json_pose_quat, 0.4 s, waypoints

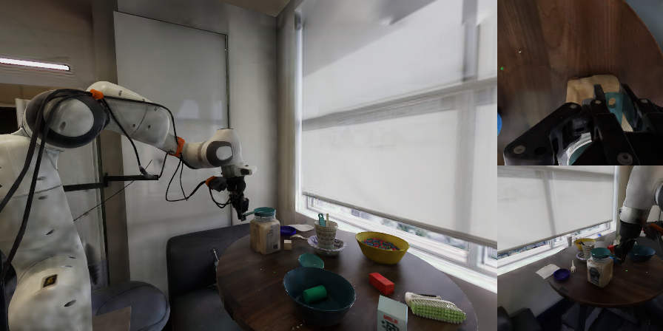R 510 195 155, 17 1 -98, -1 100 1, 22. Camera 174 -550 411, 44 89 -6, 90 -45 -1
{"arm": {"position": [0.510, 0.195, 0.155], "rotation": [0.088, -0.003, 0.996, 0.004], "gripper": 0.022}}

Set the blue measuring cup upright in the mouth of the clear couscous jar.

{"arm": {"position": [0.507, 0.195, 0.155], "rotation": [0.085, -0.003, 0.996, 0.004], "gripper": 0.048}}
